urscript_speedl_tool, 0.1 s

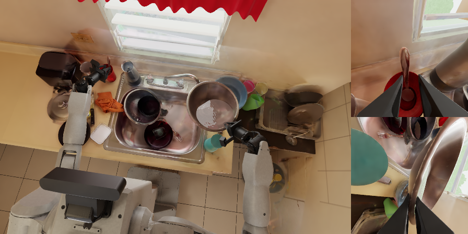R 263 935 235, -42 70 58, -36 -72 60, 9. L -430 1033 627, 45 37 81, 88 -1 -48, 33. Camera 1304, 0 96 28, 100 0 0

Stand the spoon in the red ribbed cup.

speedl(in_tool([0.000, 0.000, 0.000, 0.00, 0.00, 0.00]), a=5) # right
rq_move(255) # right
speedl(in_tool([0.023, 0.046, -0.137, -0.11, 0.03, 0.31]), a=5) # left
rq_move(133) # left
